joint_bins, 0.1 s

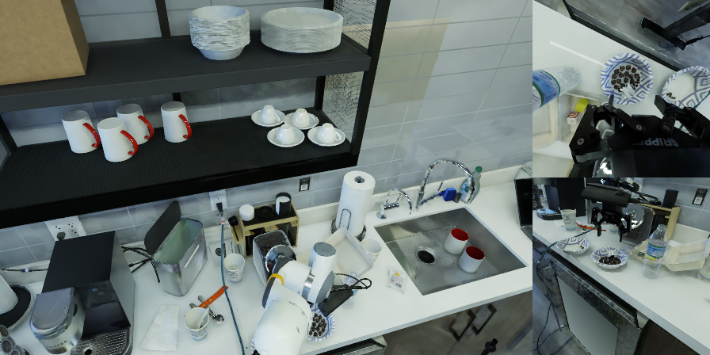R joints -4 26 -31 -100 17 121 -64, 561 -326 101, 1 4 -100, -39 92 3, 88. Camera -65 18 1287, 75 -20 -63, -26 -97 0

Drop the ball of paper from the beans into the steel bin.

128 128 129 128 128 128 128 255
